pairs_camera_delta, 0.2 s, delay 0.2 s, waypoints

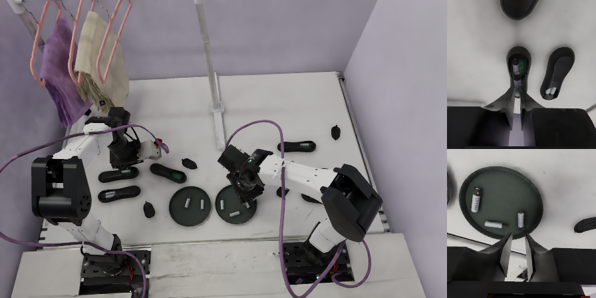R 75 161 956, -8 35 93, 89 -39 22, 21. L -343 60 1015, 6 46 89, 20 86 -46, 9. Camera 967, -1 -50 -86

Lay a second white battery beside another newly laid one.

R: position x=+0 y=+0 z=+1 rotation rx=-0.4 ry=+0.1 rz=-0.3 grip=+1 | L: position x=-2 y=+5 z=+0 rotation rx=-2.2 ry=-1.0 rz=+0.9 grip=-9
